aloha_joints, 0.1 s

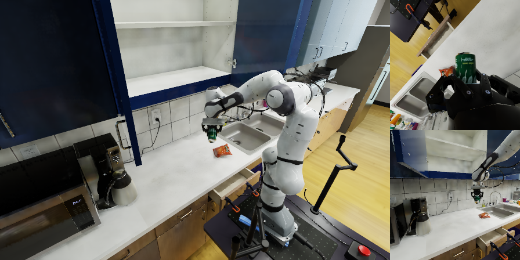R joints 56 -7 -61 -129 -13 127 44, 518 -70 305, 3 -8 -100, 68 74 -3, 59. Camera -247 695 994, 67 -54 -52, -63 -78 0
[0.971, -0.124, -1.060, -2.249, -0.234, 2.223, 0.761, 0.67]

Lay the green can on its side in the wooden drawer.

[0.964, -0.042, -1.124, -2.287, -0.107, 2.257, 0.702, 0.21]
